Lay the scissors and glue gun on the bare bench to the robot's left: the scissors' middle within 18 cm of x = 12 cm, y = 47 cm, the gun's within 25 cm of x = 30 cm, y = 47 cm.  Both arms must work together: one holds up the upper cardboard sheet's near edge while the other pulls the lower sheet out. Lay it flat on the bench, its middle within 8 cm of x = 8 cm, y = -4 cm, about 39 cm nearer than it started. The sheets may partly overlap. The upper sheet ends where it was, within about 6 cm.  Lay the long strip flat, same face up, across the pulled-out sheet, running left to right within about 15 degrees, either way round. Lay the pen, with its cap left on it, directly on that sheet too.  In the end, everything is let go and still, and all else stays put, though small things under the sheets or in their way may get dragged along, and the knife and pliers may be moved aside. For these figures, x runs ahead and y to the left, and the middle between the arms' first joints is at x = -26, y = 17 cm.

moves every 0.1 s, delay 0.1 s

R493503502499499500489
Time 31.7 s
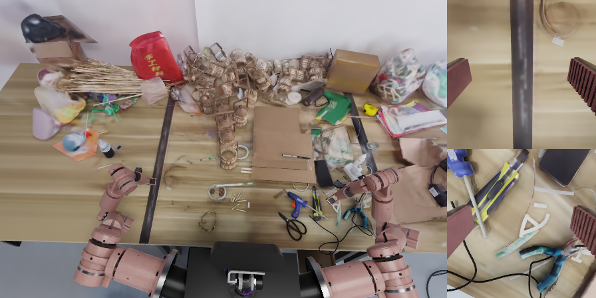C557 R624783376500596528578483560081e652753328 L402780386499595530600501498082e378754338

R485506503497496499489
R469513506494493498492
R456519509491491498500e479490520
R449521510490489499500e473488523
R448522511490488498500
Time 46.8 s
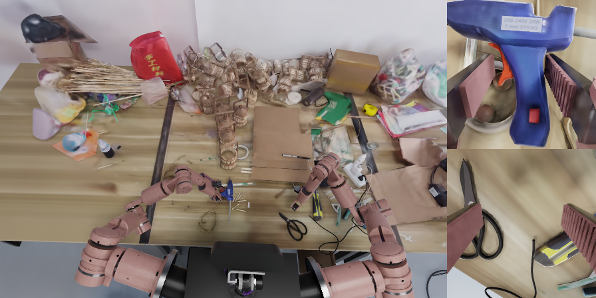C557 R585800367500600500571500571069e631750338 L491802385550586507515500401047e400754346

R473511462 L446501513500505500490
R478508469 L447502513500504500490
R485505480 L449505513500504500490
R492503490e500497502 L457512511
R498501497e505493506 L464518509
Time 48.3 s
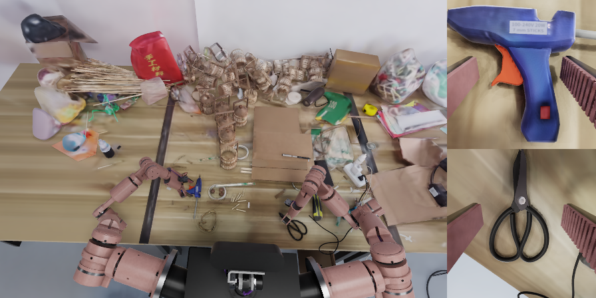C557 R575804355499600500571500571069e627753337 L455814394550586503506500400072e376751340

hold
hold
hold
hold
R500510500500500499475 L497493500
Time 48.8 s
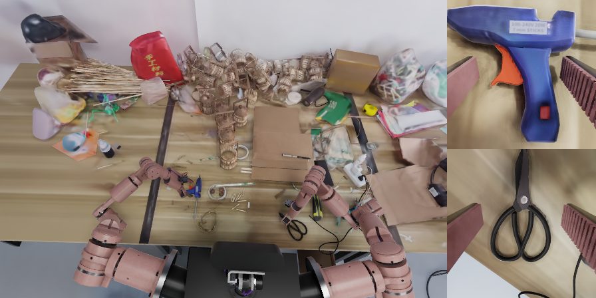C557 R575804354499600500571501571069e628753336 L455814394550586503506500400072e375751340

R500520500500501499475 L495487499
R500520499500501500483 L494477498500500501480
R501518499 L495468496500500500480
R501515499 L506467491500500500487
R501511499 L516470485
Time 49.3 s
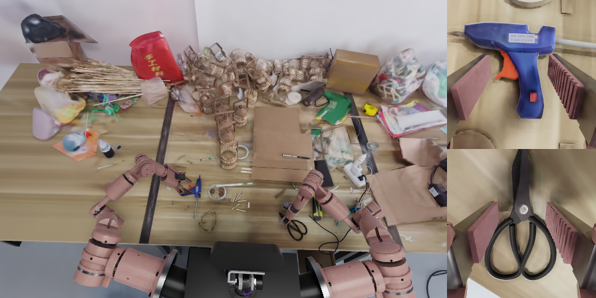C557 R575814354500600501571500570044e629755333 L454801392550587503507500400052e373748342

R500506500500500500460 L515478488
R500503500499500500460 L510486493
R500501500499500500469 L505493497
R500500500500500500479 L501498500
R500500500500500500479
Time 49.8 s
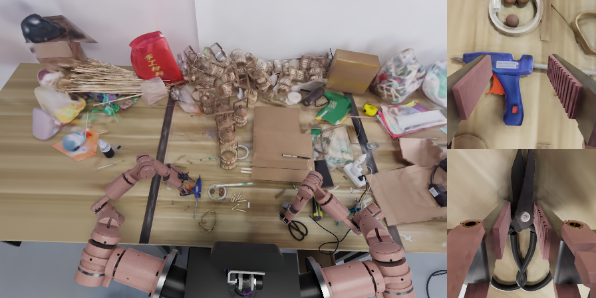C557 R575815355500600500572500570022e629756333 L459794387550586503506500400052e374746344

R500500500500500500479
R499492500
R498485500
R498483501
R498483501
R498490501
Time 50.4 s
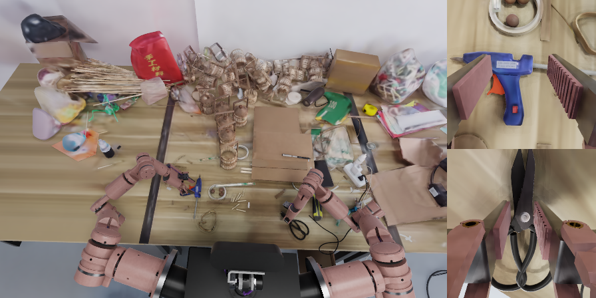C557 R575809354500600499572500570022e628754334 L459794387550586503506500400052e374746344

R499498501
hold
hold
R495499502500506500490
R489497505500512500490
R476495510500524500490
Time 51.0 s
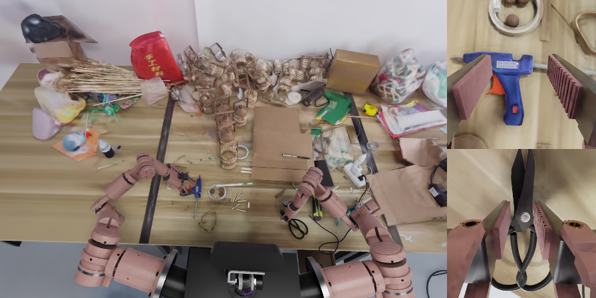C557 R572808356500600500578500563022e622754336 L459794387550586503506500400052e375747344

R466494514500535500490
R460492515500539501490 L508499496500498500500
R458491515500542501490 L515498492500496500500
R458492515500541500490 L531495484500491502500
R458492515500541500490 L545493477499486503500
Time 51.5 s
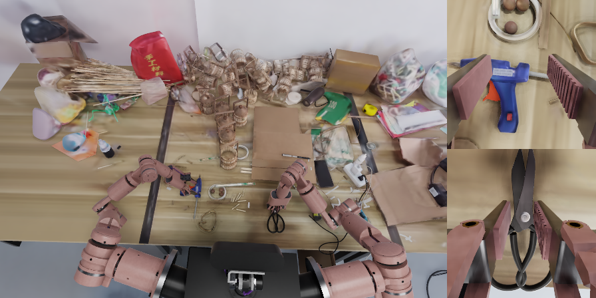C557 R553804365501600500599499489022e600751336 L465793384547588508517499401052e382749345

R457491515500541501490 L554491473500487502500
R458491515500541501490 L556491472500486502500
R460492514500539500490 L556489471499486502500
R461492513499537500490 L556489472499486502500
R473493509499526501490 L547493481500490502500
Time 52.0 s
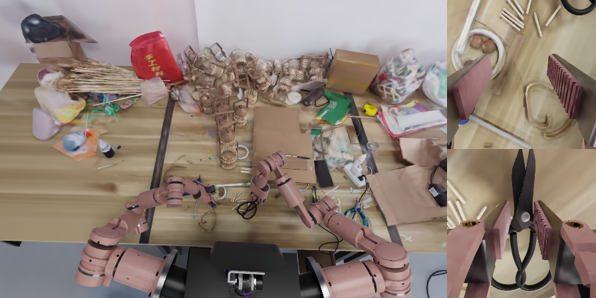C557 R532800375501600500561499420022e578741335 L494789368539590519546498411052e409754346

R484496505500514500490 L538497489500494501500e550502489
R492498502500507500490 L528500497500497500500e536504487
R498499499 L523502500
L511502502
L502500501
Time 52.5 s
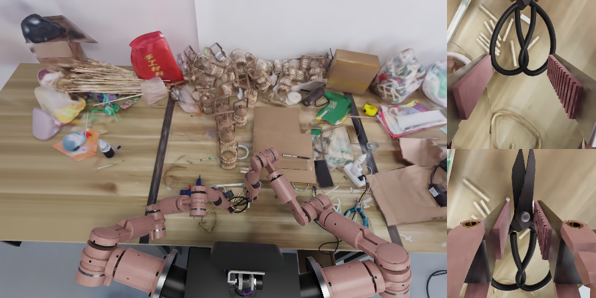C557 R527799376501600500550499413022e571734334 L507789366537591520550499414052e427755343

hold
hold
hold
L503509500500501500479
L505517501500502501479
L505520501500502501487
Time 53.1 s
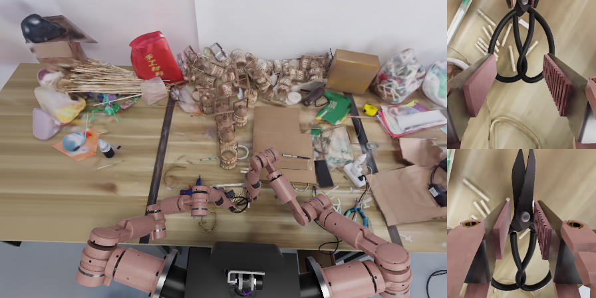C557 R527799376501600500550499413022e571734334 L509792366537591520549499413031e428755342

L506520502e502512486
L505516502e506512484
L504512501
L502507500500501500470
L500503500500501500470
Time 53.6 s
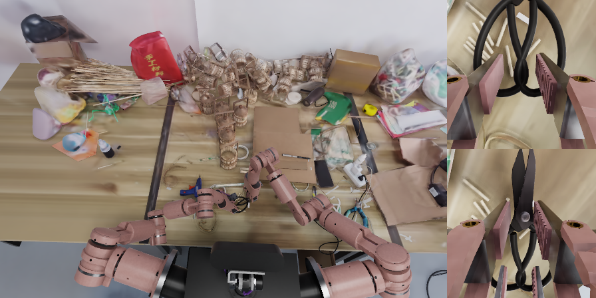C557 R527799376501600499550499413022e571734334 L511800367537591520547500412018e428759338

L500501500500500500483e505504493
L500500500500500500490e505504493
L501500499499500500490
L500500500500500500490
hold
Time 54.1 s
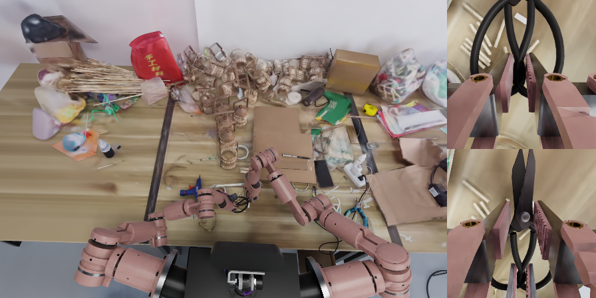C557 R528799376501600499549499413022e571734334 L511800367538591520547500412011e429760336

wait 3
R500500500500499500524
R500500500500499500524
R500500500500500500520
R500500500500500500505
hold
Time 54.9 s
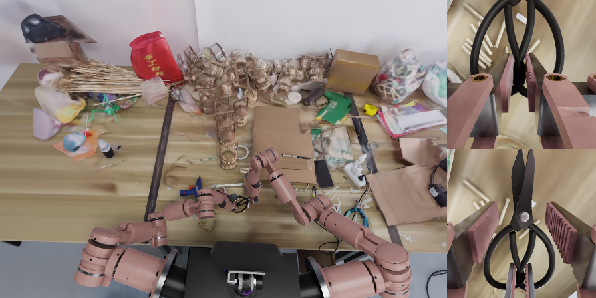C557 R527799376501600499550499413044e571734335 L511800367537591520547500412011e428760336

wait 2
R500491500
R501482500
R505482503501492500500 L491500499500502500490
R508486504501484500500 L483500497500504500490e490508494
R513492506502471499500 L464501493500509500490e473512493
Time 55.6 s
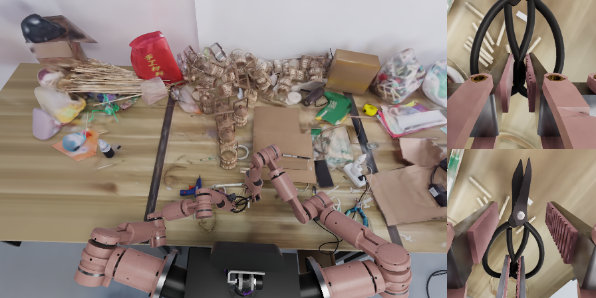C557 R529792377500600500561499421044e574733337 L507800367538591519544501410011e423761336

R517496508503459499500 L449501489499513500490
R520499509503457499500 L441501490500514500490
R522500509503457499500 L438501490500515500490
R522501509502456499500 L437502489500515501490
R523502509502456499500 L437501489500515500490
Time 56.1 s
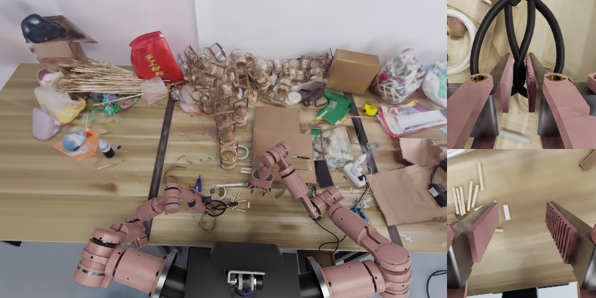C557 R539791381499600505600501495044e586736342 L477800361542590507516500401011e397763333

R526502509507459494500 L436501489500516500490
R529503509512462491500 L436501489500515501490
R532504510518465486500 L437502490500515501490
R536505511525468482500 L438504490500516501490
R536505509527468482500 L445513492500508501490
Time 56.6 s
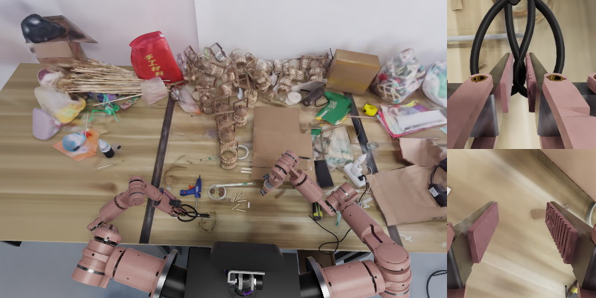C557 R555792386510593535575470559044e606740345 L442800356542591493482501402012e368757325

R538506509527468482500 L453521493500502501490
R538506508526468482500 L467524493
R538506508526468481500e561504491 L478524495
R532509509525470482500e560501487 L489518497
R528512508524471483500 L496513498
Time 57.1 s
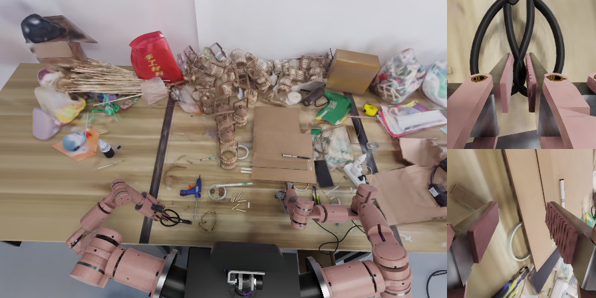C557 R574795391501559580515420558044e632743341 L426812353541591492480500402012e356755312

R523519513515482489486 L500507499499500500514
R519526515505494495486 L500502499499500500514
R511522516502498498491 L500500500500500500511
R505519513
R502509506
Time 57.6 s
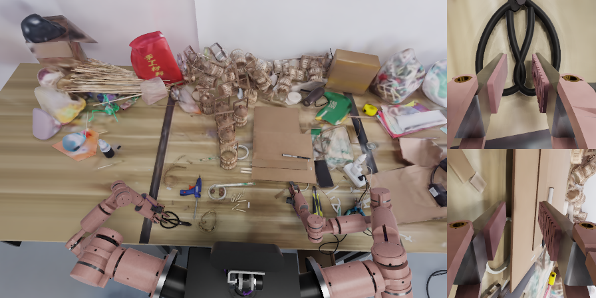C557 R581805399492548588496412547031e647742337 L426813354541591492480500402023e356755311

R501502501
hold
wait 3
L497492501
L495483501
L498474504
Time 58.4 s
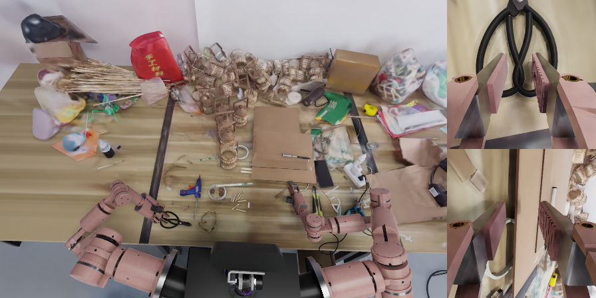C557 R581806399492548588496412547031e647742336 L425810354541591491480499402023e357754314

L503468505
L523468509
L541470512
L553477518509503499507
L558486522517505498507
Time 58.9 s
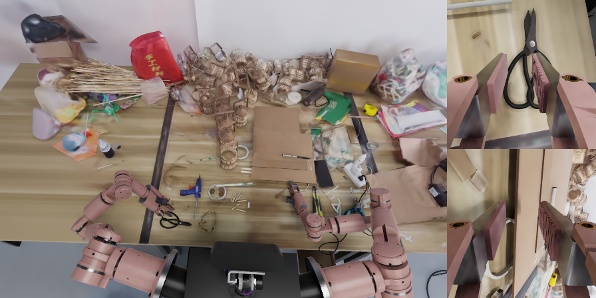C557 R581806399492548588496412547031e647742336 L440794359541591496480505402026e364752327

L561493522520505497500
L562497522520505497500
L562499520519506498500
L562499520520506498500
L562499520520505498500
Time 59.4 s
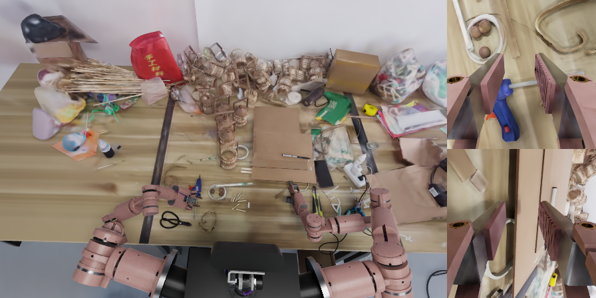C557 R581806399492548588496412547031e647742336 L474793371547584527472543414029e387762333

L561499520520505498500
L560499521520505498500e541517485
L560500521520505498500e542517479
L560500520519505497500
L559500521519504498500
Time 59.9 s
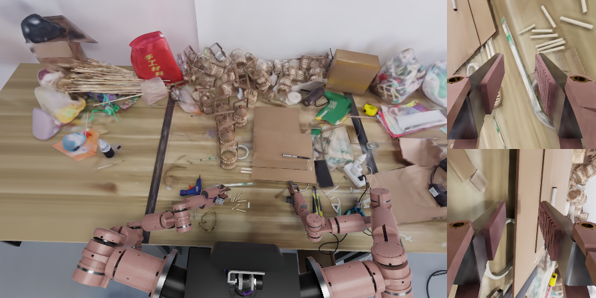C557 R581806399492548588496412547031e647742336 L508792383555565552469574440029e408769327

L558502522520504499500e535507483
L558503522521505499500e536506479
L552514522512503499500
L548523524504501499500
L538523524e539490497
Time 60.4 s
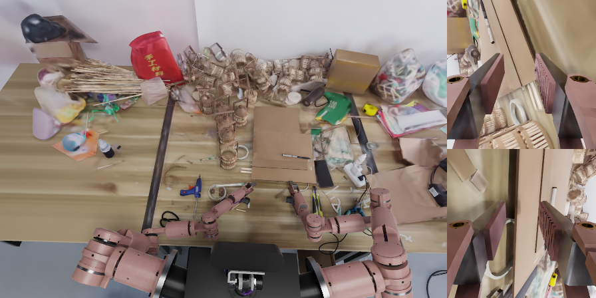C557 R581806399492548588496412547031e647742336 L539798395561547564468588465029e425769322

L530523520e535489497
L518520512
L507517507
L503509503
hold
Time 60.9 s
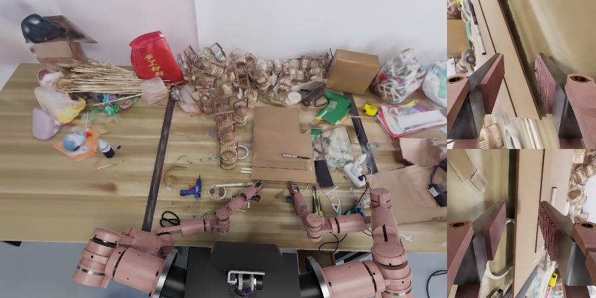C557 R581806399492548588496412547031e647742336 L547808400560547564468588465029e437765322

hold
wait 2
L502501505500500501495
L504503509500500500495
L506503511
L507505512
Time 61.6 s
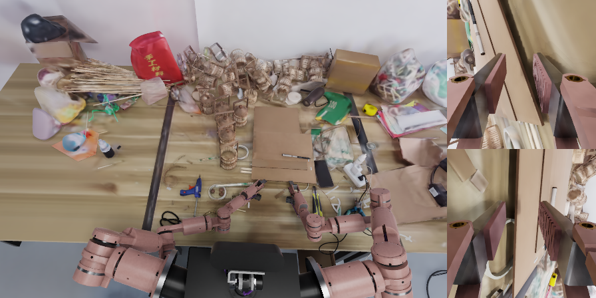C557 R581806399492548588496412547031e647742336 L549809403561547564468588465025e439763323

L507503511
L505501509e506489513
L505500507e504489513
L505500507
L504500505
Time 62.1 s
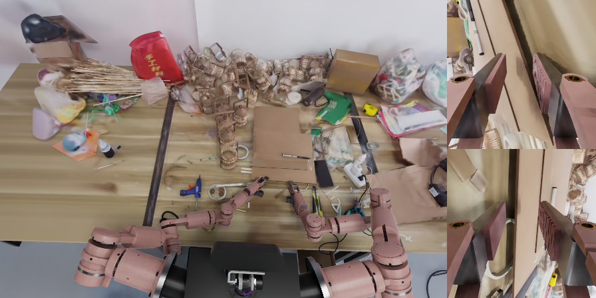C557 R581806399492548588496412547031e647742336 L552810408561547564469588465025e443758328

L504500504
L503500503500500501475
L502499501500500501475
L501499500500500500488
L500500500500500500493e498499505
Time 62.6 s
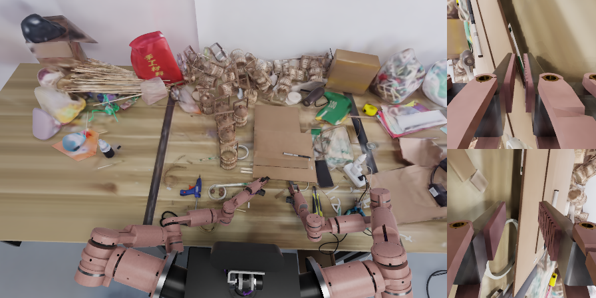C557 R581806399492548588496412547031e647742336 L554810409561547564468588465008e445756329

L500500500500500500493e498498505
L500500501501501500493
hold
hold
hold
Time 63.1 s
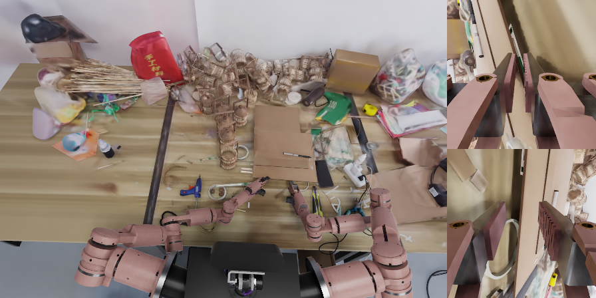C557 R581806399492548588496412547031e647742336 L554810409561547564469588465008e445756330

hold
hold
hold
hold
hold
